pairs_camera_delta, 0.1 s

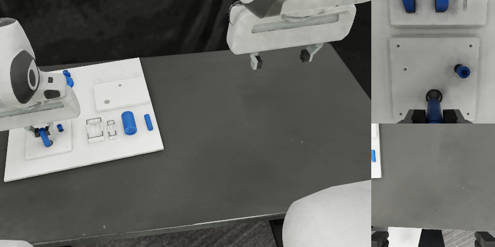R 170 -115 609, 2 65 76, 98 -16 11, 78. L -347 20 837, 3 74 67, 97 -18 16, 16. Camera 700, 0 -66 -75

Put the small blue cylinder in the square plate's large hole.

L: position x=+0 y=-1 z=+3 grip=-4
